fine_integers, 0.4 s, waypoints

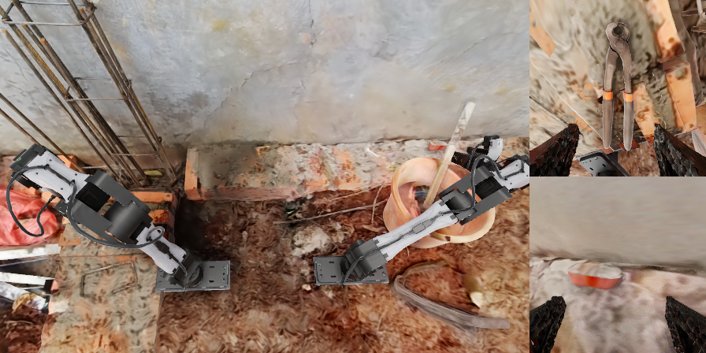R 358 -649 47, 85 33 -40, 26 -94 -23, 89. L 168 489 118, -3 -6 -100, 88 -48 0, 66. Camera -177 32 948, 46 -2 -89, -4 -100 0
35850,-64854,4676,-23753,-1393,-14827,8929,16826,48938,11764,26665,15867,-966,6559

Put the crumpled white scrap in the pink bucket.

36232,-64302,4742,-23587,-1287,-14560,8984,16824,48941,11784,26676,15860,-980,6606
